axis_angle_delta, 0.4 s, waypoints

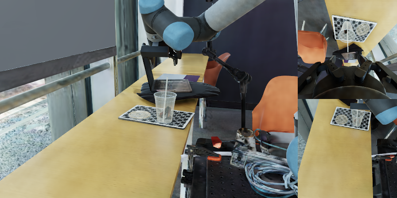R 496 -375 261, 0 -69 -72, 100 0 -1, 85. Camera 304 584 415, 24 -92 -30, -97 -25 0

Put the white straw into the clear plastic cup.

position: 0.0 0.0 0.4; rotation: 0.30 0.52 0.80 0.6; gripper: 8.5
